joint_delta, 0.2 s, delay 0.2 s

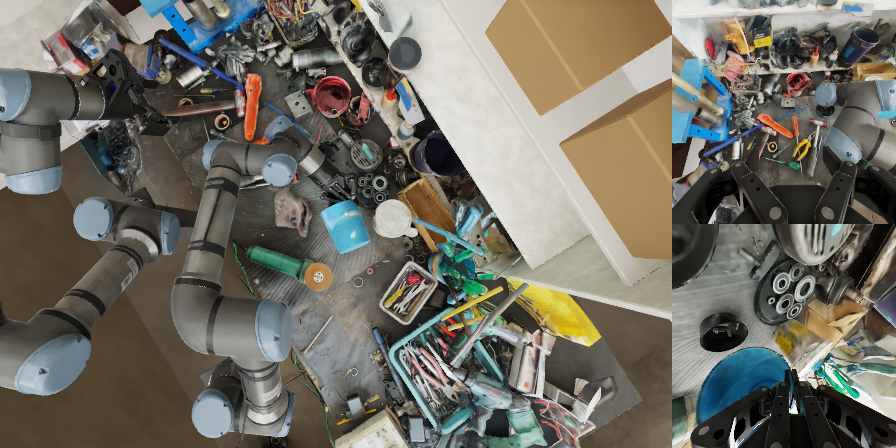R joints -38 -135 -67 -112 46 5, 622 -26 119, 25 -82 -51, 82 -10 56, 7. L joints -45 -53 -111 -86 69 43, 374 356 426, 49 -1 -87, -3 -100 -1, 88. Camera 537 -90 1261, 0 3 -100, 85 -53 -1

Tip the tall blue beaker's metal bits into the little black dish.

R470668269852556337493
